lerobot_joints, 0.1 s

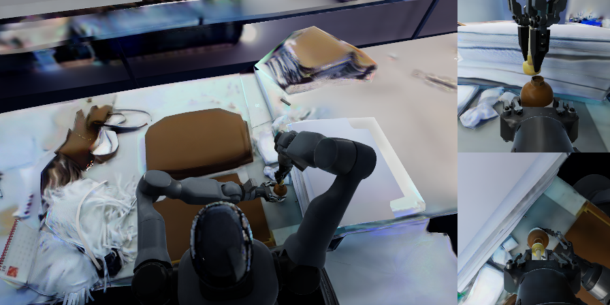R joints -94 -69 33 104 -66 37 26, 431 -289 172, 0 -1 -100, -64 76 -1, 29. L joints 158 82 -90 -87 -84 -4 -3, 422 -307 76, 16 -88 -46, -98 -18 0, 67. Camera -139 -14 1284, 56 -4 -83, -10 -99 -3
{"right_j1.pos": -93.7, "right_j2.pos": -68.8, "right_j3.pos": 33.4, "right_j4.pos": 103.8, "right_j5.pos": -66.2, "right_j6.pos": 37.5, "right_j7.pos": 26.0, "right_grip.pos": 28, "left_j1.pos": 157.7, "left_j2.pos": 82.1, "left_j3.pos": -89.9, "left_j4.pos": -86.6, "left_j5.pos": -83.8, "left_j6.pos": -4.2, "left_j7.pos": -3.1, "left_grip.pos": 65}

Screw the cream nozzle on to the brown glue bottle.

{"right_j1.pos": -93.9, "right_j2.pos": -68.2, "right_j3.pos": 32.9, "right_j4.pos": 104.1, "right_j5.pos": -66.3, "right_j6.pos": 37.0, "right_j7.pos": 26.0, "right_grip.pos": 0, "left_j1.pos": 157.8, "left_j2.pos": 82.1, "left_j3.pos": -89.9, "left_j4.pos": -86.6, "left_j5.pos": -83.8, "left_j6.pos": -4.3, "left_j7.pos": -3.1, "left_grip.pos": 25}
